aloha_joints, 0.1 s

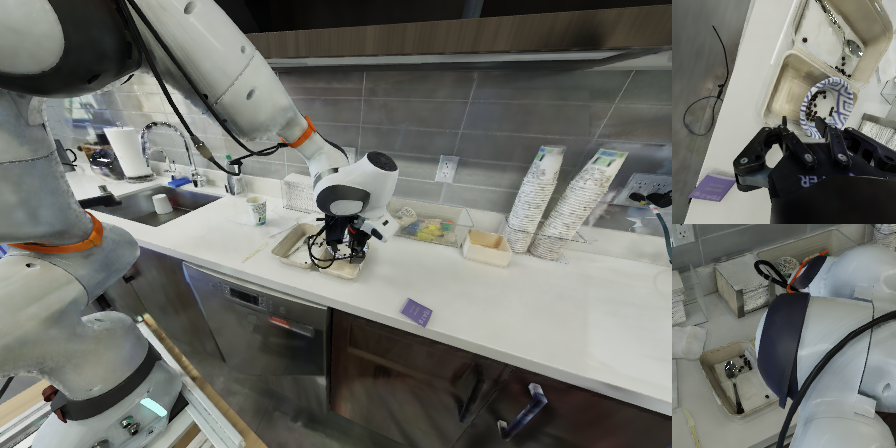R joints -56 12 29 -125 23 139 8, 535 -211 76, 23 26 -94, 76 56 34, 54. Camera 35 -461 492, 74 47 -49, 55 -84 3
[-0.973, 0.211, 0.502, -2.189, 0.395, 2.422, 0.143, 0.62]

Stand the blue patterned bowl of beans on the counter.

[-0.989, 0.203, 0.520, -2.193, 0.441, 2.428, 0.095, 0.61]
